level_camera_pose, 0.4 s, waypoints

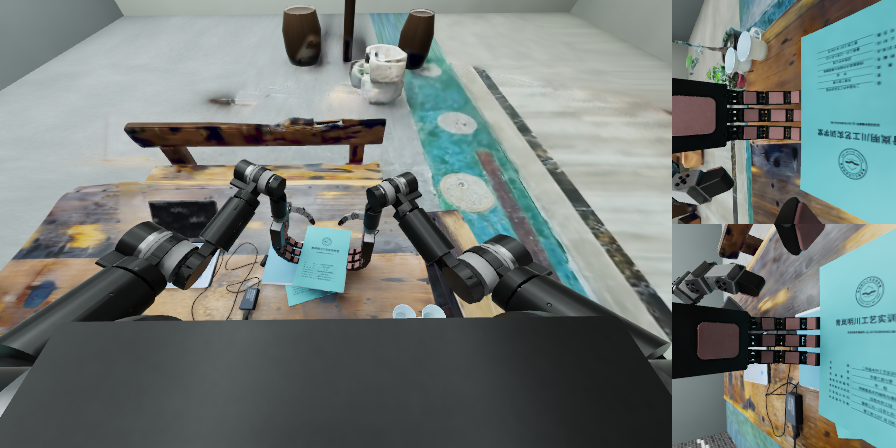R 13 751 451, -22 57 79, -41 69 -60, 117, tips -37 85 165, 82 204 221, 78 234 197, 77 252 164. L -105 760 462, 39 57 72, -8 -76 64, 118, tips -33 -92 164, 67 -214 207, 64 -237 179, 60 -260 150. Base. Camera 963, 0 84 55, 100 0 0
R503688363478557579459569440117t500500500i500500500m500500500r500500500 L474690365539557572492424564118t500500500i500500500m500500500r500500500 B500500500

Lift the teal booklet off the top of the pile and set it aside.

R503688363478557579459568440117t501501499 L474690365539556573491423564117t499501500 B502479500
